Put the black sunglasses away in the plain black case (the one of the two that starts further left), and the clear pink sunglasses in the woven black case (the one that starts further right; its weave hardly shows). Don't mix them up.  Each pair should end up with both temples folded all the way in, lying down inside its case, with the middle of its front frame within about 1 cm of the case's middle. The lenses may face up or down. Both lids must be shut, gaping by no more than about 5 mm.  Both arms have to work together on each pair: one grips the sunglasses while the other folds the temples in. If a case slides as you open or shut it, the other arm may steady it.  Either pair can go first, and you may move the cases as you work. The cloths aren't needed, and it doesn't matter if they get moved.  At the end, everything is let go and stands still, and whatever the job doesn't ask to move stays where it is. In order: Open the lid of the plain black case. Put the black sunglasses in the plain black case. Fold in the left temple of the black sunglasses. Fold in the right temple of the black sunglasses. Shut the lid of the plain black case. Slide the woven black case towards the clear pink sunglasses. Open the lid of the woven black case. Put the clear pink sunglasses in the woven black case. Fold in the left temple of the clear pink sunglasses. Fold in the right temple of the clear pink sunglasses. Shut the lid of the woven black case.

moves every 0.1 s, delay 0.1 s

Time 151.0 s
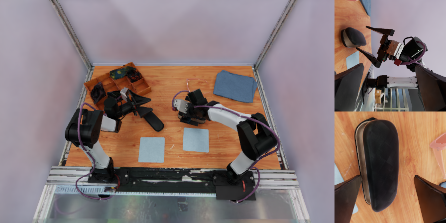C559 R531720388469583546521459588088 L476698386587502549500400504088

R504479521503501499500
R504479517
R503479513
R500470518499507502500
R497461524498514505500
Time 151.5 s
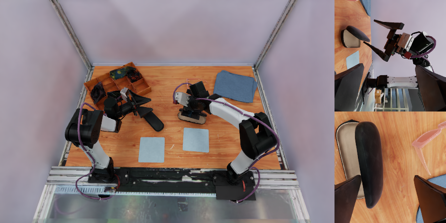C559 R532713392470583547521458588088 L476698386587502549500400504088

R496467531496521508500
R497480531495525509500
R500498527492527509500
R502506525490528509500
R501503528492529509500
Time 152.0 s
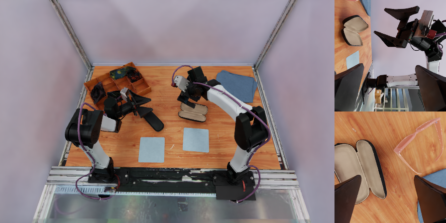C559 R528705403471583548544467583088 L476698386587502549500400504088

R500497531494530510500
R498494533496530510500
R499494532496531510500
R500497532495531510500
R501498531494531509500
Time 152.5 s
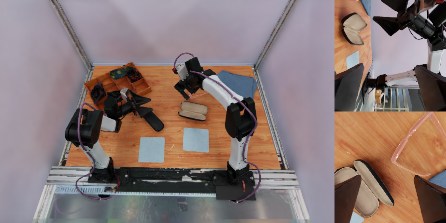C559 R526705415475584548571482568088 L476698386587502549500400504088

R502498530495529508500
R503499525495526507500
R503499520496523506500
R505499513497518503500
R504499513498516502500
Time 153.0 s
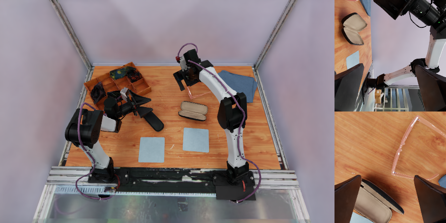C559 R525705424478585547587495549088 L476698386587502549500400504088

R504499512499514501500
R504498515500514502500
R505499515500514501500
R506499516500514501500
R505499516500513501500
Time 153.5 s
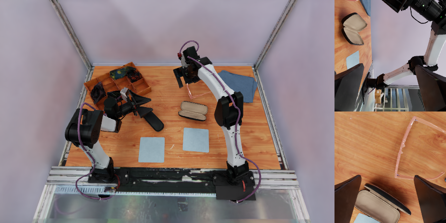C559 R524704427480586547592500540088 L476698386587502549500400504088

R506499512501511500500
R506500508501509499500
R507500506501507498500
R506499507502506498500
R506498508503505498500
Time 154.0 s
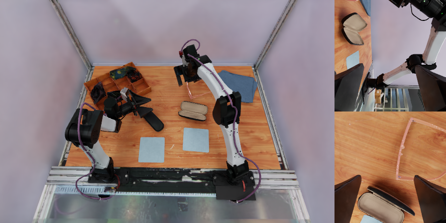C559 R524705428481587546593502536088 L476698386587502549500400504088

R506498508503505498500
R505498508503505498500
R503498507503503499500
R501499505502502499500
R500499503
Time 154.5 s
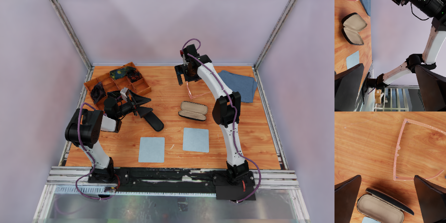C559 R526705429485586548595499531088 L476698386587502549500400504088

R499499503
R499499502
hold
hold
hold
R502512499501500501460
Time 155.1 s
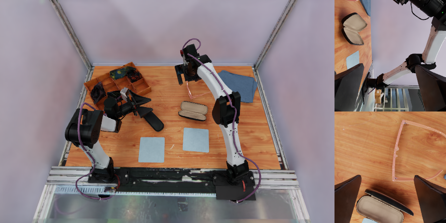C559 R526705429485586549595499531088 L476698386587502549500400504088

R506525498501501501460
R510534496500502501460
R511525497502502502482
R507504504506502503487
R501492506509501504500
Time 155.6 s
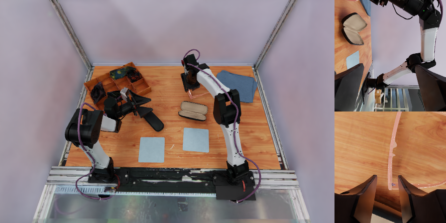C559 R530723427489589543596498529033 L476698386587502549500400504088

R498487506509500504500
R497489503507500503500
R497491501505500503500
R498492500504500502500
R499494498503500502500
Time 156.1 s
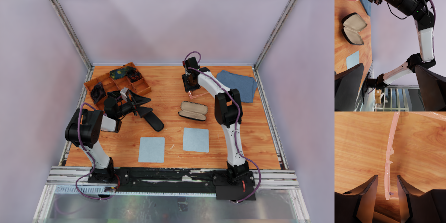C559 R530725429487587548596499528033 L476698386587502549500400504088

R499495497
R499496497
R499495496
R499493496
R499491496
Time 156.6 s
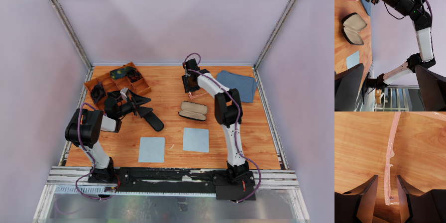C559 R530727429487587548596499528033 L476698386587502549500400504088

R499489496
R499489496
R499489496
R499488498
R498491500
